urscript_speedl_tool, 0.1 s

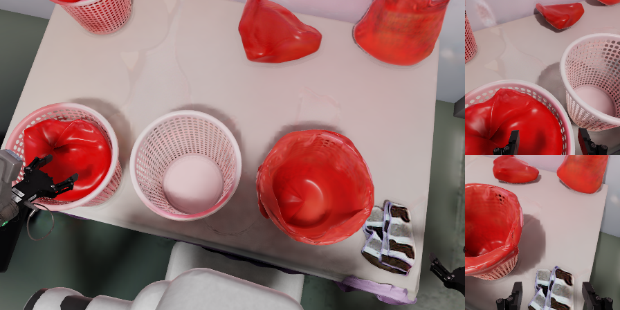R 470 948 51, -15 59 79, 98 1 18, 70. L -393 952 244, 47 58 67, 82 0 -57, 70. Camera 1355, 0 96 28, 100 0 0

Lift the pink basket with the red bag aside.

speedl(in_tool([0.000, 0.000, 0.000, 0.00, 0.00, 0.00]), a=5) # right
rq_move(0) # right
speedl(in_tool([-0.057, 0.009, 0.030, 0.02, -0.08, 0.16]), a=5) # left
rq_move(0) # left
